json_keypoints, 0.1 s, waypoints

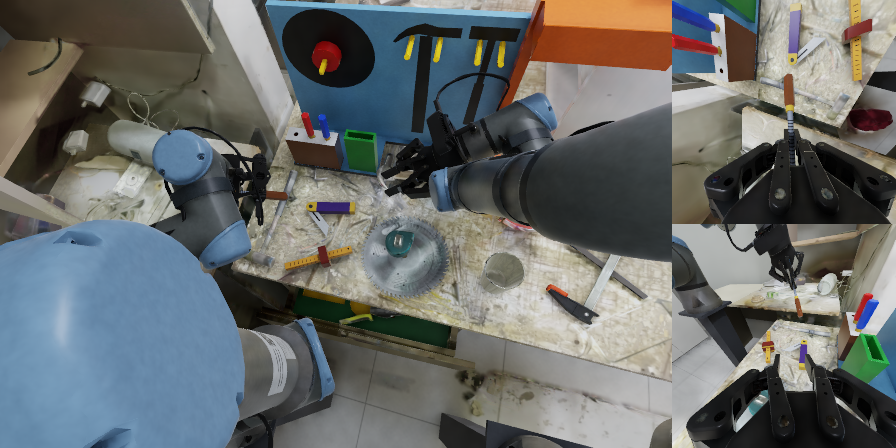R 488 65 584, -34 82 -45, 94 35 -8, 40. L 398 383 613, 28 21 -93, -93 -19 -33, 10. Camera 97 -13 1296, 35 22 -91, 23 -96 -14
{"right": {"points": [529.2, -34.2, 638.3, 460.0, 54.2, 586.3, 516.2, 75.0, 581.5]}, "left": {"points": [364.0, 357.1, 724.8, 384.2, 379.9, 607.7, 412.1, 385.7, 617.6]}}

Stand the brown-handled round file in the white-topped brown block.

{"right": {"points": [523.1, 5.2, 666.3, 455.6, 85.4, 600.8, 510.3, 108.6, 599.9]}, "left": {"points": [332.6, 374.6, 681.1, 394.6, 338.4, 584.3, 410.6, 346.3, 593.7]}}
